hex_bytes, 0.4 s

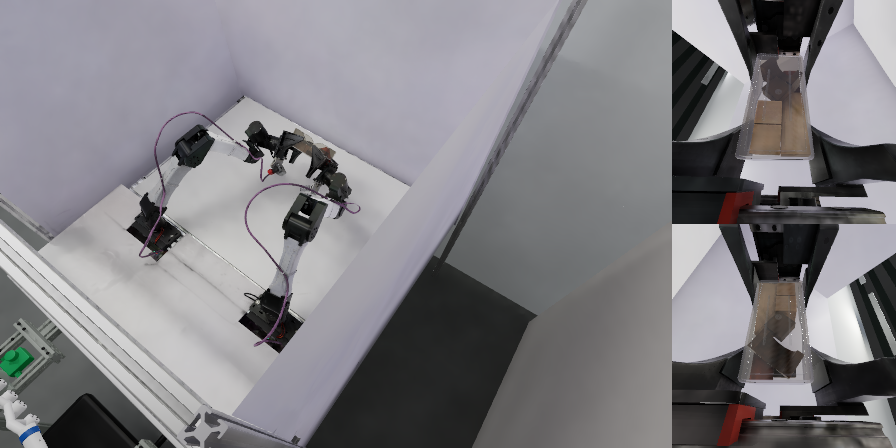R -67 1076 971, -64 -11 76, -37 -83 -43, 79. L -120 1075 1016, 88 -14 -46, 35 83 42, 80. Camera 1301, 0 85 52, 100 0 0

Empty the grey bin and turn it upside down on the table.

9556E86858808089A73219DE92F8A87AA7F0655304
